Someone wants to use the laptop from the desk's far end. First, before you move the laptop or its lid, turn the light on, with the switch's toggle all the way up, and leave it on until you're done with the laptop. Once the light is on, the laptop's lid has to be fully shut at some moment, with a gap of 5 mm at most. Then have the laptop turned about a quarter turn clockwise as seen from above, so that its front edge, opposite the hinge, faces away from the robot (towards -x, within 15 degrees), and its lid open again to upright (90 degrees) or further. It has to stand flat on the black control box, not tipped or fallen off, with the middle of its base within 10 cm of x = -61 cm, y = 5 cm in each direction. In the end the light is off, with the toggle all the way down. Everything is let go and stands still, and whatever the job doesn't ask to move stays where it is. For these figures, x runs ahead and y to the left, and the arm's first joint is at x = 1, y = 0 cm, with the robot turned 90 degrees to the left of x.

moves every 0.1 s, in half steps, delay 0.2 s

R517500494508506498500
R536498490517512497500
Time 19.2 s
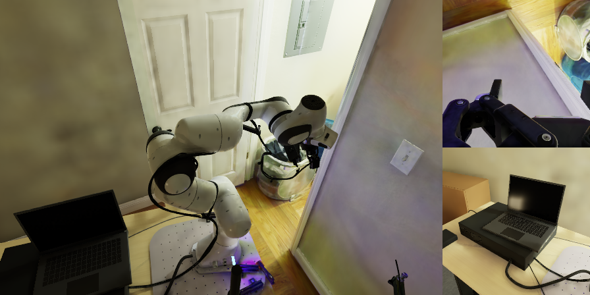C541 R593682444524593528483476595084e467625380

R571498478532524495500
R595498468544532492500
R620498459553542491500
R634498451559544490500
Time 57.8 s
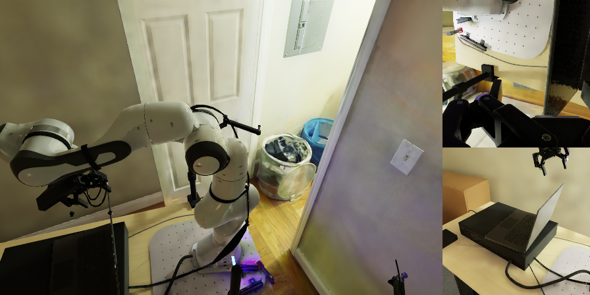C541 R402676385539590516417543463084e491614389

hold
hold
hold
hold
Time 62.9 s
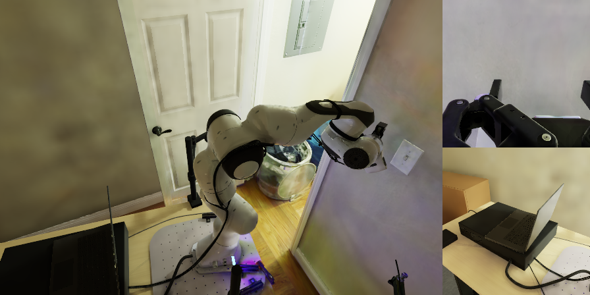C541 R660660453563533570521406525084e511612385

R503546383496528505500
R495532423497520502500
R492522449498514501500
R490516464498510501500
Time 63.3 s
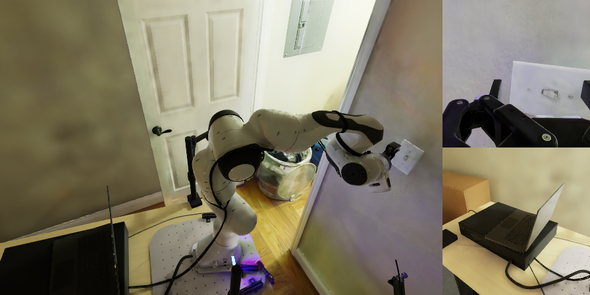C541 R665668429574536557528407523084e511612384

R489514467500510500500
R490514469498508501500
R490514469498508501500
R489510474500506500500
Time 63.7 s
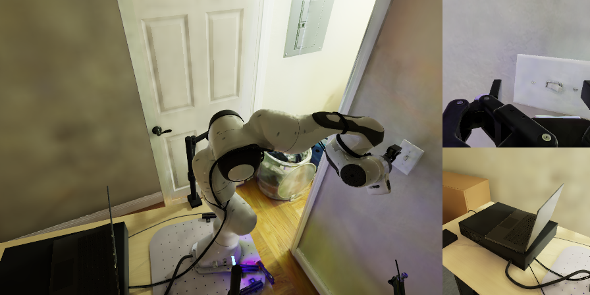C541 R665669427575537555529407522084e511612384

R490506483
R492500491
R493498497
R498498501
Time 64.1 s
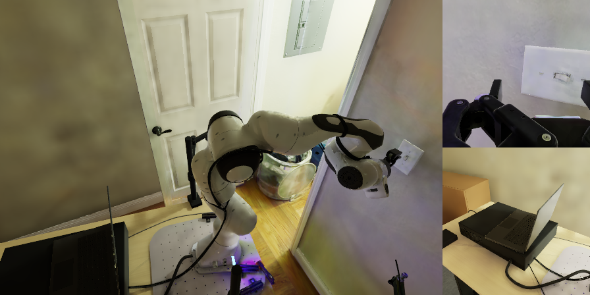C541 R664671424577537552530407522084e510612383

R500498504
R503500505
R503502505
R502502503
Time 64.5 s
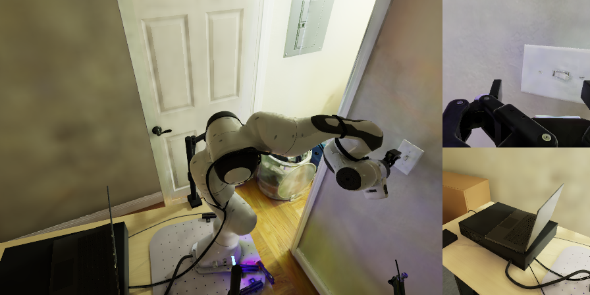C541 R663671423577537552530407521084e509613382

R504502502
R504502500
R504502500
R504502500
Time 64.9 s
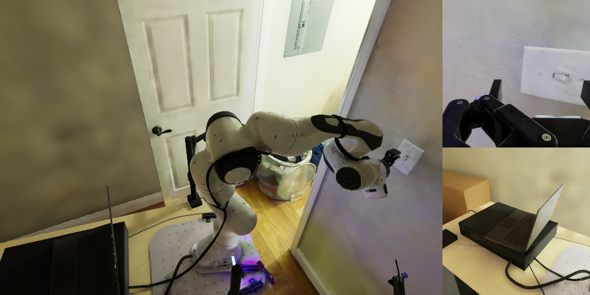C541 R663671424577537553530407522084e509613382

R504500500
R522500510498504501500
R542500519498506501500
R560500524500506500500
R572502529
R570504523
R565502519
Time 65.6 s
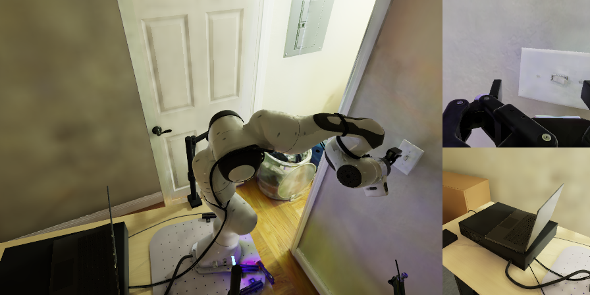C541 R665671426577536552530407520084e511612383

R552500513
R543498509
R530496507
R522494505
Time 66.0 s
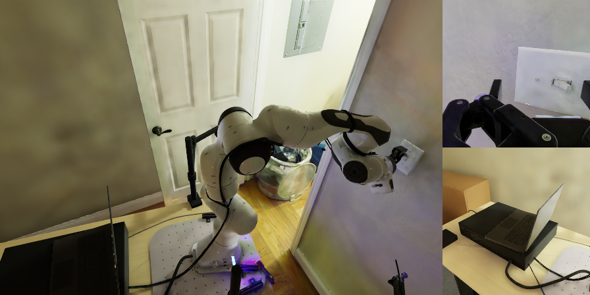C541 R672672428578538550531407521084e518612389

R518494506
R513492506
R512492504
R512494504
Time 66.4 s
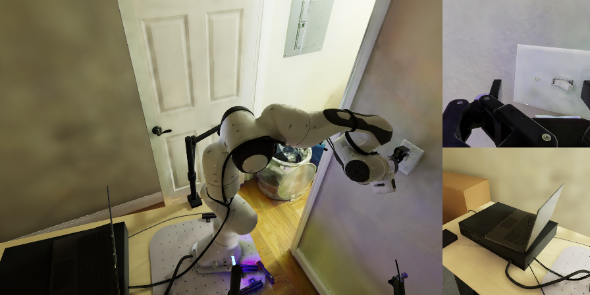C541 R675672429579538549531407522084e520612391

R509502504
R508510502
R506520501
R503526501
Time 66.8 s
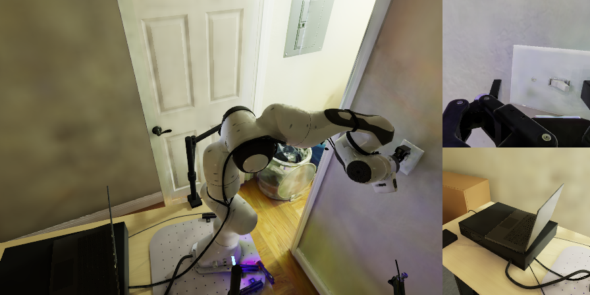C541 R676672429578537550530407521084e520613391

R502528499
R501528497
R498526497
R495530496
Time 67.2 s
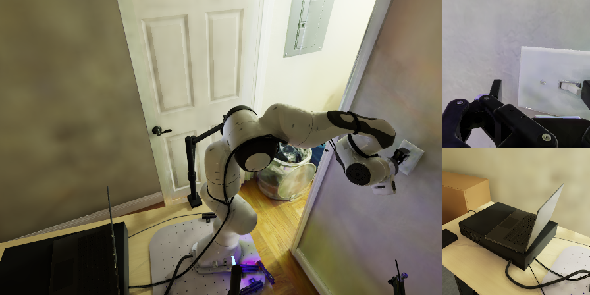C541 R676674430578537550531407520084e522613392

R491532494
R488534491
R478534488
R466534483496500505500
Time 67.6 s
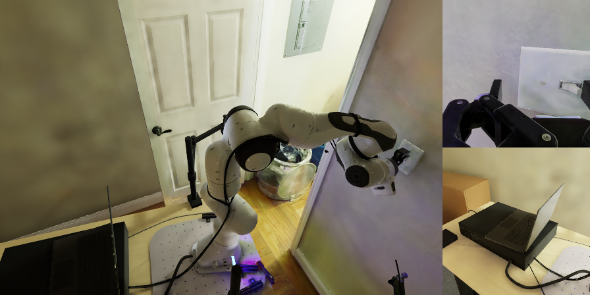C541 R677675430579535551529406519084e522613392

R448530476496500505500
R429522468496500505500
R410508461
R399494458
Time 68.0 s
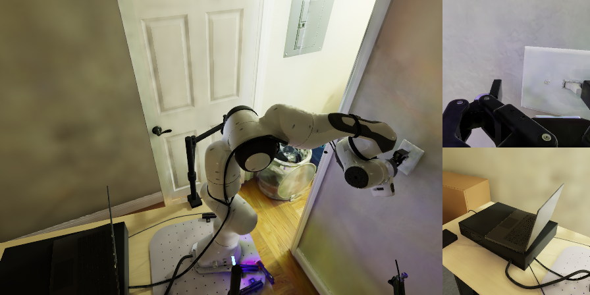C541 R676676429579535551529406519084e522613392

R403480463
R410476471
R427482481
R446492488
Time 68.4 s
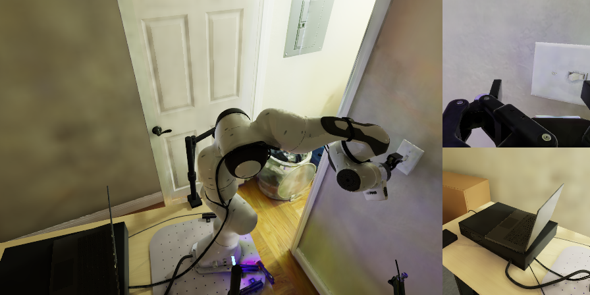C541 R667676424579536549531407520084e515612386

R459500495
R469506495
R474508495
R475508494
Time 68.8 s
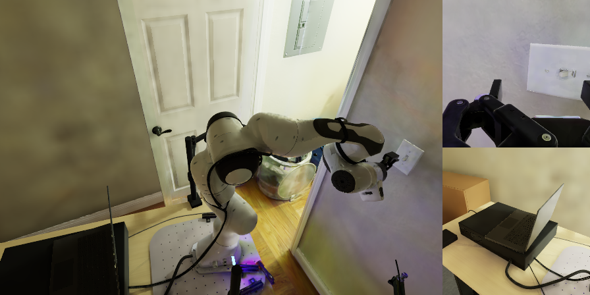C541 R663673423579535551529406519084e509613381

R478504495
R483500496
R489498497
R496498498
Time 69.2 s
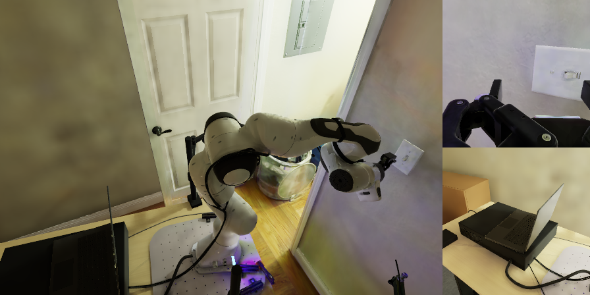C541 R661675423578537550531407521084e508613381

hold
hold
R504502502
R504502502
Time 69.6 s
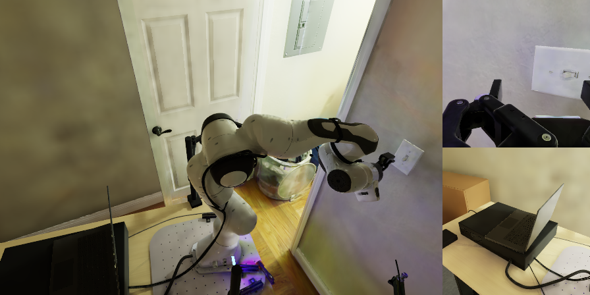C541 R659674422578537550531407521084e506613380

R504502502
R506502501
R506502501
R506502501
R506502501
R506502501
R506502501
R506500501
R504498502
R503496501
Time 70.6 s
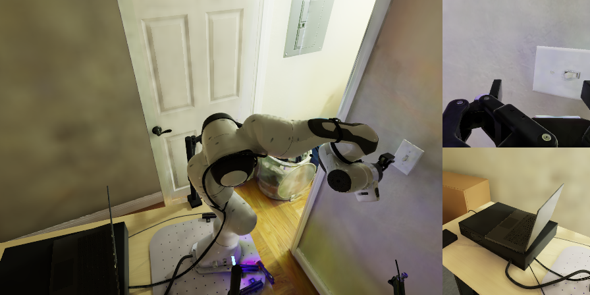C541 R659675422578537550531407521084e506613380

R503494501
R503494501
R503496501
hold
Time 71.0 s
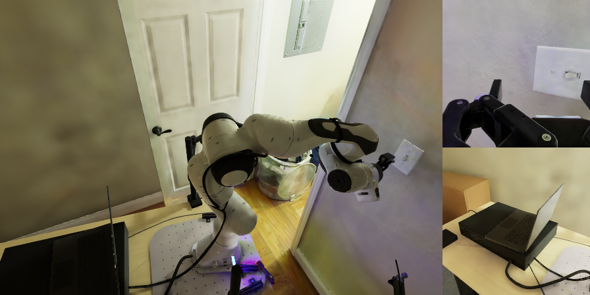C541 R659675422578538550531407521084e506613380

hold
hold
hold
hold
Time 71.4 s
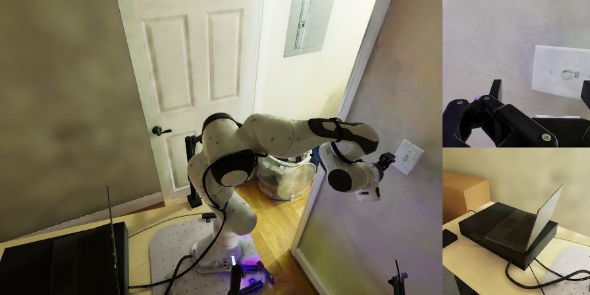C541 R660674422578537550531407521084e506613380

done
